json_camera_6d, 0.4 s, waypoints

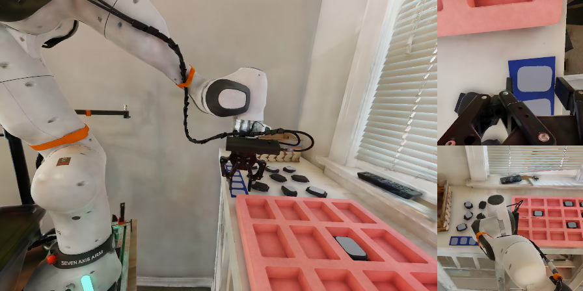R 67 132 552, -7 96 26, -100 -9 4, 55. Camera 286, 7 -96 -26
{"arm": {"position": [0.067, 0.132, 0.552], "rotation": [-0.058, 0.252, -0.966, -0.996, -0.087, 0.037], "gripper": 0.055}}

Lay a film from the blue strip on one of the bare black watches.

{"arm": {"position": [0.069, 0.141, 0.553], "rotation": [-0.052, 0.254, -0.966, -0.996, -0.078, 0.033], "gripper": 0.055}}
